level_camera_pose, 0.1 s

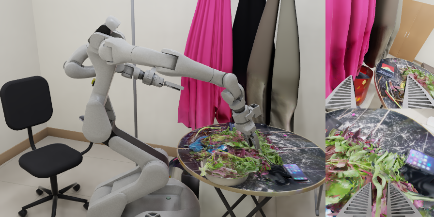R 446 760 1549, 40 89 23, 49 0 -87, 36. L 109 623 2063, 94 34 0, 11 -32 -94, 118. Base. Camera 852, 0 34 94, 100 0 0
R612690637540589523549500413036 L527656766594534500511468406118 B500500500

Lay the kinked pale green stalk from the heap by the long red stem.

R611690638541588523549500413008
